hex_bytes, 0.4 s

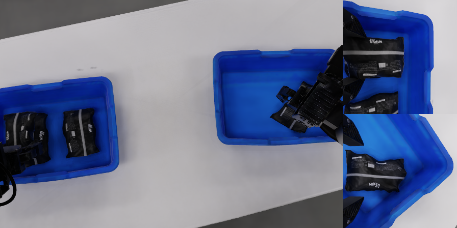R 317 996 305, 16 96 22, 81 0 -58, 86. L -354 985 208, -5 91 42, 99 0 13, 66. Camera 1060, 0 96 28, 100 0 0

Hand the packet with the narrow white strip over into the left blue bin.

7F88048447D58158012E97C67F886B805800808683
